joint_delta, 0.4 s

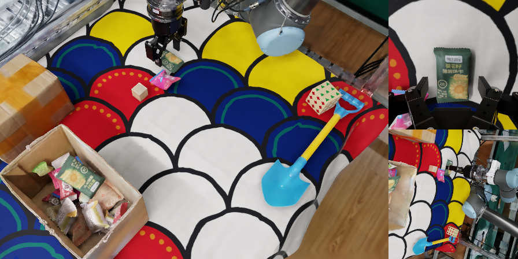R joints -41 -112 134 -111 -90 52, 299 -112 20, 0 0 -100, -100 2 0, 75. Camera 784 327 744, -41 -28 -87, -62 79 4

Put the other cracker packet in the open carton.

R500508509483499501474
